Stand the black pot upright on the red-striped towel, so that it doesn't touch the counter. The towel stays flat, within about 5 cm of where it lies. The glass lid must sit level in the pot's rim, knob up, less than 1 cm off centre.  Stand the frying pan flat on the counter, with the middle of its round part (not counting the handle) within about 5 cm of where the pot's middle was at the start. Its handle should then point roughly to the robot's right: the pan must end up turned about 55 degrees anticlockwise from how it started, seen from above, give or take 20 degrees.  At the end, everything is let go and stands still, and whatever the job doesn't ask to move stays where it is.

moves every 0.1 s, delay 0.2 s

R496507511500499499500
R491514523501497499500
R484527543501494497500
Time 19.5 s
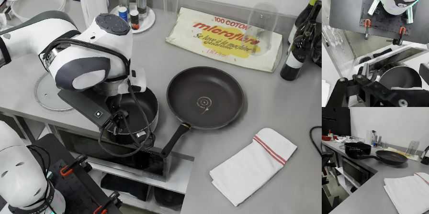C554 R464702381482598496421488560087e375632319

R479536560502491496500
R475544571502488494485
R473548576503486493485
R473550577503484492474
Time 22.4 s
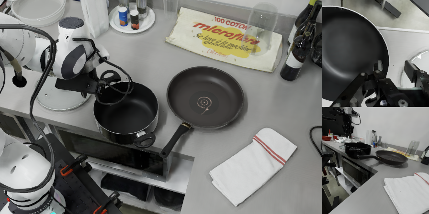C554 R440754445501600500402501520044e406618357

R502550497499489501500
R503546495499492501500
R504537495499495501500
R505530496
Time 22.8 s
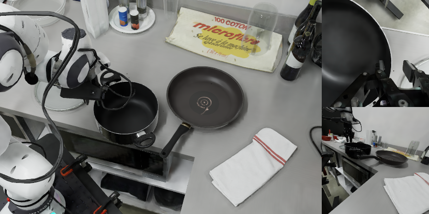C554 R439766445501600500401501511039e412619367

R505518497
R505510498
R505503499
R506500499
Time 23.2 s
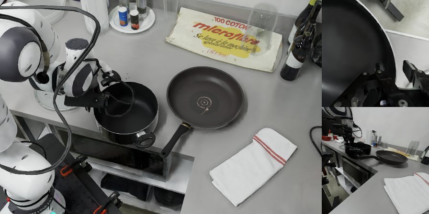C554 R439775445500600500400500508039e417622375

R506499498
R506499498
R505499498
R503499498
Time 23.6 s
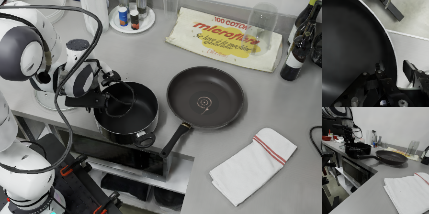C554 R440776445500600500400500508039e418622375

hold
hold
hold
hold
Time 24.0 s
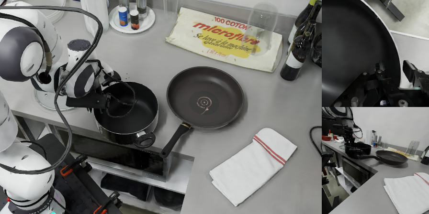C554 R441776445500600500400500508039e418622375

R500499499500500500461
R500499499500500500461
R500499499500500500463
R500499499500500500473
R500499499500500500483
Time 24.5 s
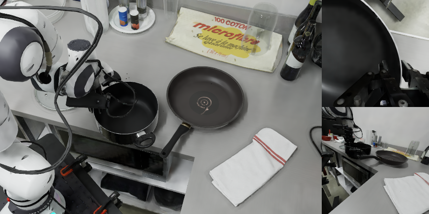C554 R441776445500600500400500508022e418622375

R500499499500500500492
R499500498500500500495
R499500498500500500495
R499500498500500500495
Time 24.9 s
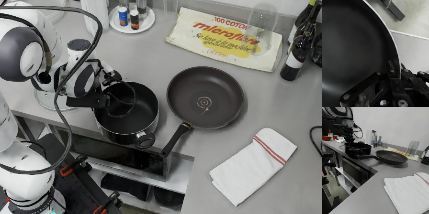C554 R441775445500600500400500508005e418622375

R499500498
R499500498
R499500498
R499500498
R499490498
R499479499
R500458499500502500496
R500439501500504500496
R512419502501509499496
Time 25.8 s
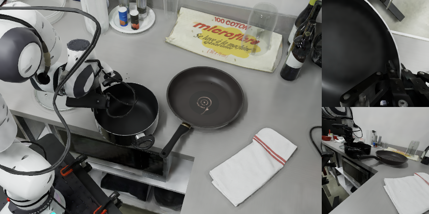C554 R441774444500600500400500508004e417621373

R524404503502512498495
R548414501502516498495
R569429497502520498495
R585454494501525498495
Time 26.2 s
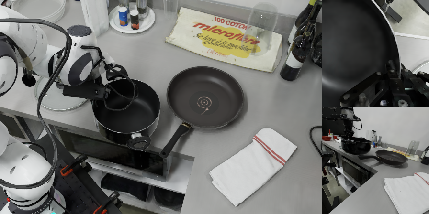C554 R444758442499600498401500517005e410618361

R593474493500527499495
R597486495499528499495
R599491498498529499495
R601493500497530499495
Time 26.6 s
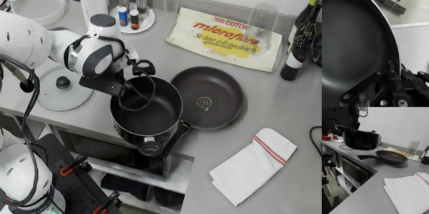C554 R467745437500600501408500540004e408618354

R603493501497530499495
R604493501497530499495
R605493501496530499495
R606493500496530499495
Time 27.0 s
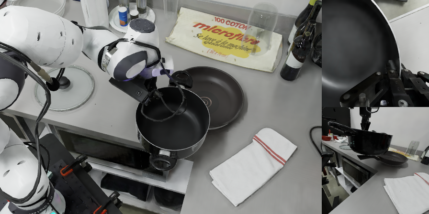C554 R494745432500600501425499566004e419619361

R606494500496529499495
R606494500496528499495
R606495500497526499495
R606495501497524500495
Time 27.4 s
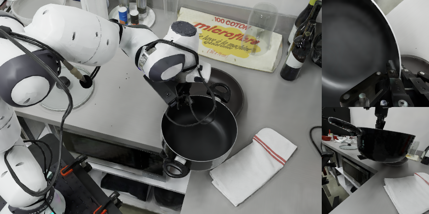C554 R522744427501600499447501585004e433624369

R606496502498522500495
R606499502498517500495
R606503502498513500495
R590525504499508501495
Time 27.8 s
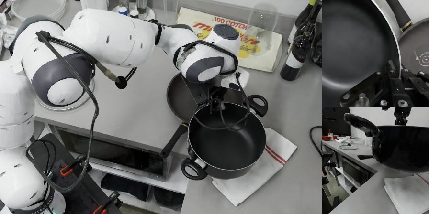C554 R550744422502600498469503595004e448634376

R575545507499505501495
R550556511
R530558514
R517545516
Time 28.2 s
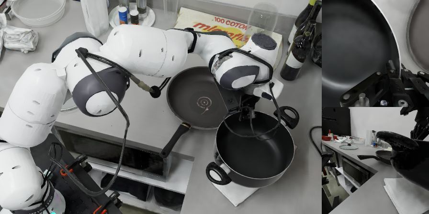C554 R573752418501600497479503598004e464649381

R513531517
R511517516
R511510514
R510505512
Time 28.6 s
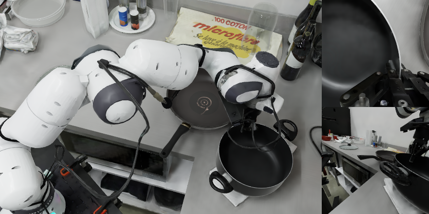C554 R577768419499600495479504598004e471660384

R509504512
R509503511
R508502511
R508501511
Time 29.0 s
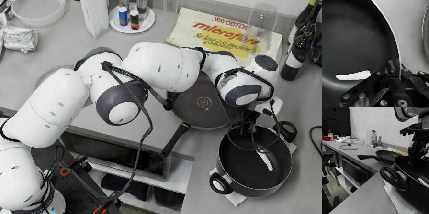C554 R577772419499600495479504598004e472662384

R508501512
R508501512
R508501512
R508501512
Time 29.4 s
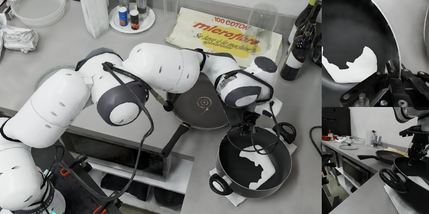C554 R577773419499600495479504598004e473663384

R507502511
R507502511
R507502511
R507502511
R507502511
R507501511
R506501510
R504501508
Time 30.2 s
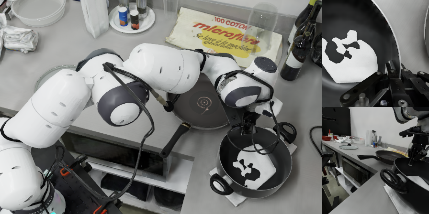C554 R578774420500600496479504598004e473664385

R502501505
R500501503
R498501501
R497501500
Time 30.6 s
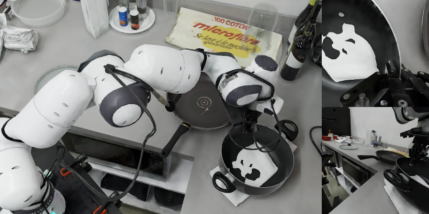C554 R580774422501600496478504598004e474665385

R496501500
R496501500
R496501500
R496501500
R497501500
R497501500
R497501499
R497501499
R497501499
R498501499
R498500499
R498500499
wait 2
R499500499500500500526
R499500499500500500526
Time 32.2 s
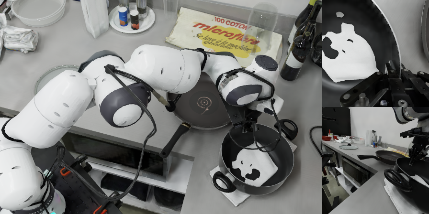C554 R580774422501600496478504597004e474666385

R499500499500500500525
R501500499500500499516
R501500499500500499507
hold
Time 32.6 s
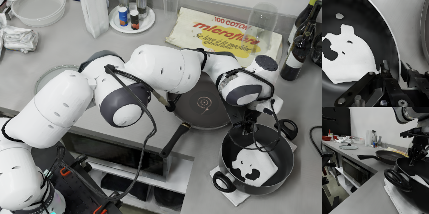C554 R579774422500600496478503597027e474666385

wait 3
R502499499
R502499499
hold
R501485500
R500471501
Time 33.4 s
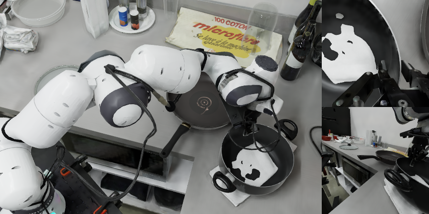C554 R579774422500600497478503597030e474665385

R497447502
R492429503
R467430508498498501500
R445438515498496501500
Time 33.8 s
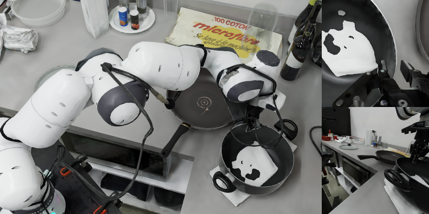C554 R581766423502600498478502598030e472662384

R420465520498491501500
R405487522499489501500
R399502521500486499508
R398508519501484498508
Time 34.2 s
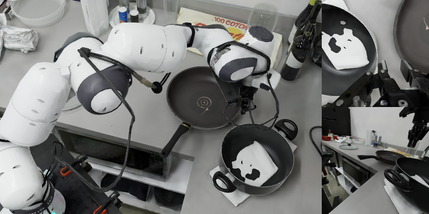C554 R568748429502600500473501596030e462648383

R399508517501481497512
R401505516502479496506
R404503516503477496511
R406502517504477496506
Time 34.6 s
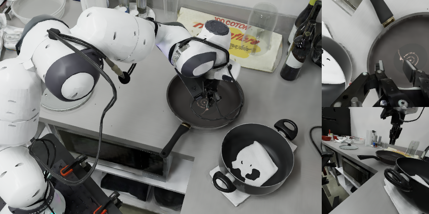C554 R540751439503600502457500590042e447634380

R409502517504476495510
R411502519504475495505
R413502520505475495510
R414501521505475495506
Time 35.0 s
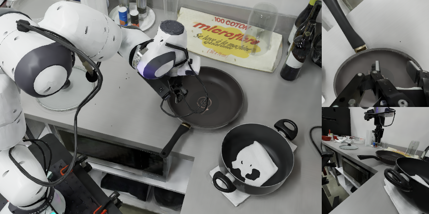C554 R514753445504600506440497580051e435626376

R415501523505475495511
R415501524505476495506
R416501526506477496511
R416501528506477496505
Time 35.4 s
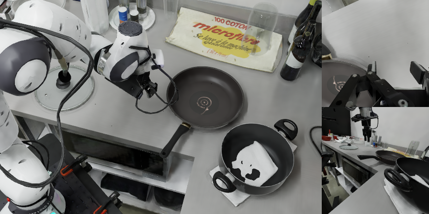C554 R483756453506599513419497559065e423622371

R417501529505478497511
R417501530505479497506
R417501532505481497506
R417502533505483498500
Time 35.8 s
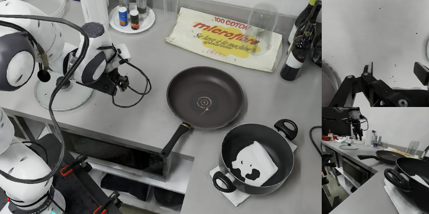C554 R455758460506598519407498537076e416620369

R417503534504486498500
R416505536504489498500
R419512538503494499500
R422519540
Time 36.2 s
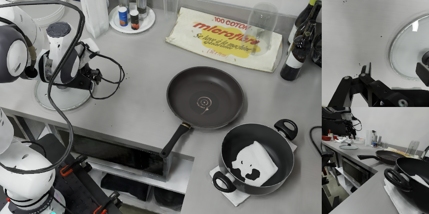C554 R429759467505597523402500518079e411620371

R439527541
R454533542501503503500
R475536539500503503500
R489538536500503502500
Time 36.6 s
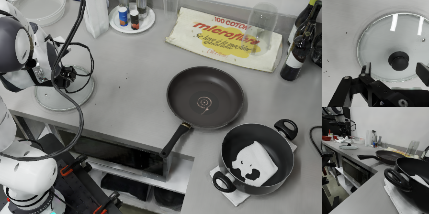C554 R405764473505597526401502511079e411622377

R498528531500503501500
R502518527500503500500
R503509523501503500500
R503504521501503500500
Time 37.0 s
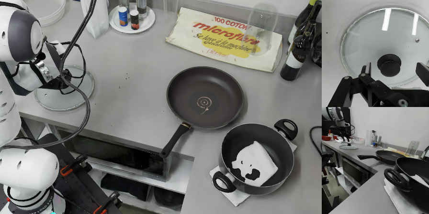C554 R399772477503597525401500511079e413626388

R503502519501503500500
R504502518501503499500
R503502516
R503503511
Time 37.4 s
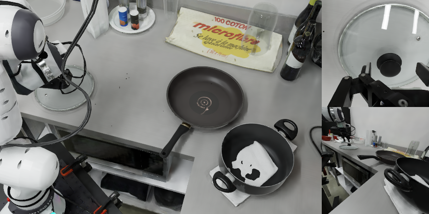C554 R399773479503597525401499512079e413628390

R502503506
R502501502
hold
R501498498
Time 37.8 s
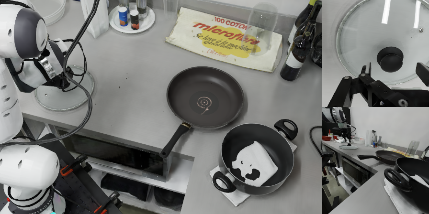C554 R400774483503597526401499514079e413629393

R500498497
R500498497
R500498498
R501497498
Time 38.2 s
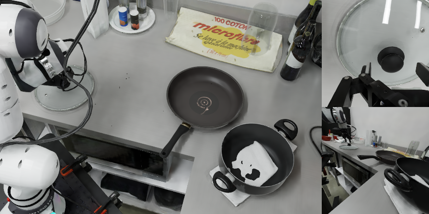C554 R400775483504597525401500514079e413629393

R501497498
R501497498
R501498498
R500499498
R500499497
R500500497
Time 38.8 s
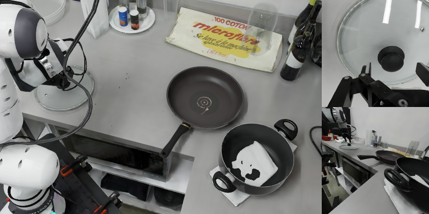C554 R400774483504597525401500514079e413629393

R500500497
hold
hold
hold
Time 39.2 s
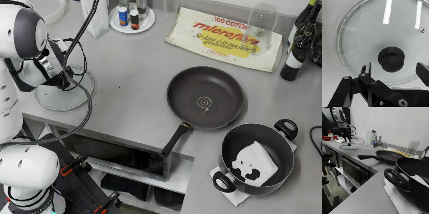C554 R400774482504597525401501514079e413629393

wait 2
R499505506
R498510510
R498517513500500501495
R498523516500500501495
R498526517501500501492
R497526517
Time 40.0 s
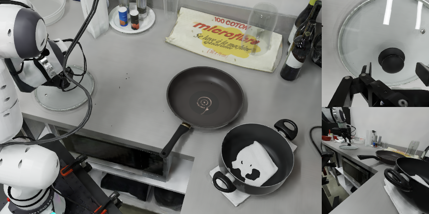C554 R400775482505597525401501514076e413629393

R496521515
R496515513
R497510512
R497507511
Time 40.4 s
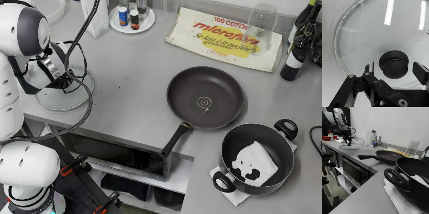C554 R401780484505597524401501515070e413632398

R497507511
R497507510
R497507508
R498506506
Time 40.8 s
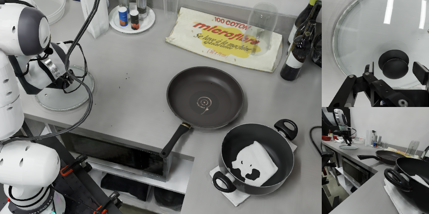C554 R401780485505597525401501514070e413633399

R499503503
hold
hold
R500498499
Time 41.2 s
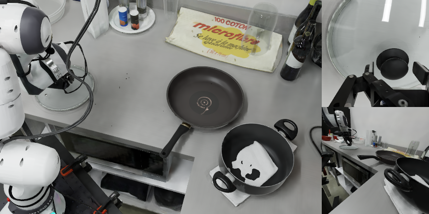C554 R400782487503597526401500514070e413635401

R500498499
R500498499
R501498499
R501498499
R501498499
R501498499
R501498499
R501498499
R501498499
R500499498
R500500498
R500500497
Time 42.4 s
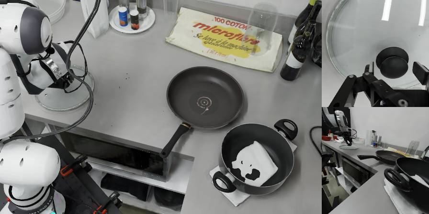C554 R400782487503596526401500514070e413635401

R500500497
R500500497499500500460
R500500498499500500460
R500500498499500500460
R500500498499500500460
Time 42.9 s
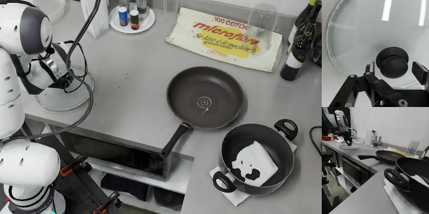C554 R400782487503596526401500514063e413635401

R500500499499500500460
R500500499499500500460
R500500499499500500460
R501500499500500500460
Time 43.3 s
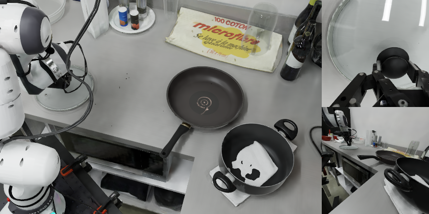C554 R400782487504597526401500514047e413635401

hold
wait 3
R501490500
R501479500
R503459500
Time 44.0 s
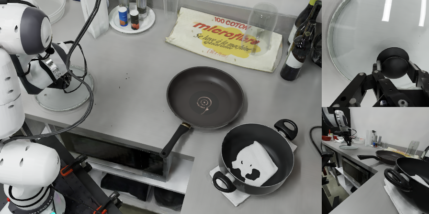C554 R400782486504597525401500515047e413634400

R504440501
R517423496
R530413488
R550422476502502497490
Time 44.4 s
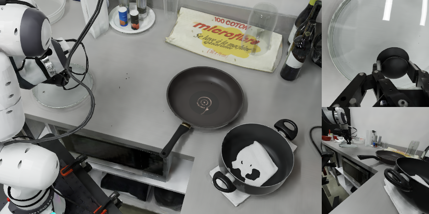C554 R400774486502597524401498515047e414630394

R565435466502504497490
R576455460502509497490
R580470458502513497490
R582479459502517498490
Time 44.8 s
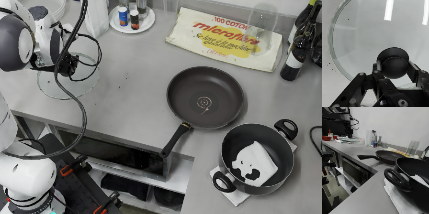C554 R414755480503597524402498518047e411621375

R582483462502520498490
R581483464502522499490
R581482466503524499490
R581482467503526499490
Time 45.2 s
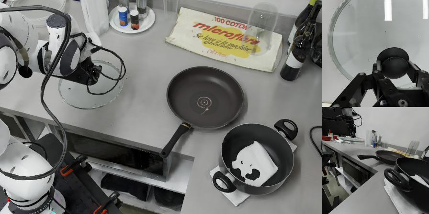C554 R439752465508597522406500535047e408619364

R582482468503528498490
R583482468502530498490
R584482469502531498490
R585482469501531498490
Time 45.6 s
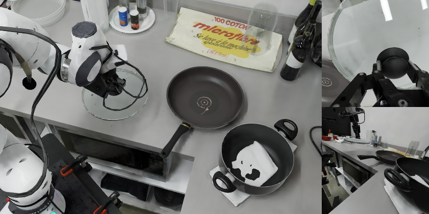C554 R464750452513597520419499558047e409618359

R588482471501531498490
R591482473501531497490
R593484474501531498490
R595487474501531498490
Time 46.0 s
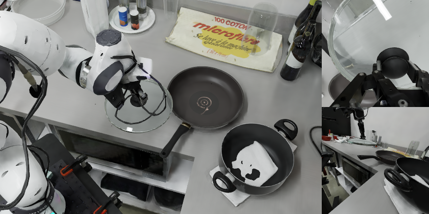C554 R486748438519597515440500580047e412618358

R596489474500530498490
R598490474500529498490
R599491474500528498490
R600491473500526498490
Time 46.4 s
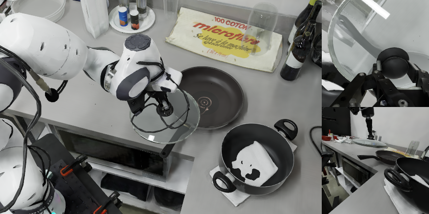C554 R510745425523597509466499594047e419619360

R601491472499524498490
R602492471499521498490
R603492470499518498490
R603493470499513498490
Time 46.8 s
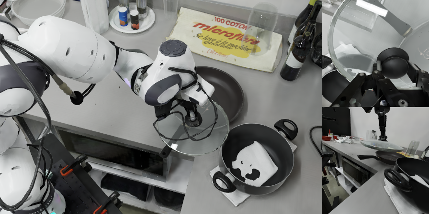C554 R531743415524597504488499599047e428621362

R602493471500508498490
R594497475500504499490
R586500479
R572506485
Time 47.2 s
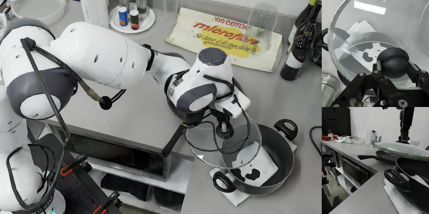C554 R559742401525597500503500600047e443627365

R560511491
R547514497
R539514500
R531511502
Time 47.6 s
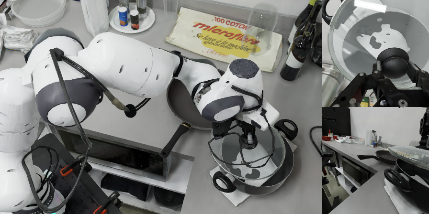C554 R575744394525597499505499600047e454634366

R527508503
R523503503
R520499504
R518496505
